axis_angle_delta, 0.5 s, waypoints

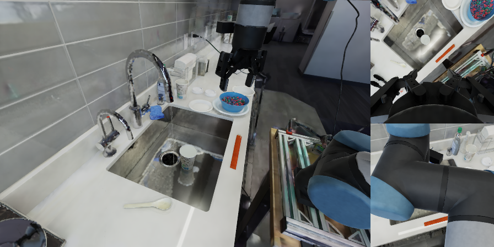R 352 1 502, -1 1 -100, -66 -75 0, 85. Camera 317 475 698, 30 -74 -60, -91 -40 4

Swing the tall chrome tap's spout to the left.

position: 9.8 -1.2 4.8; rotation: -0.26 -0.38 0.89 7.3
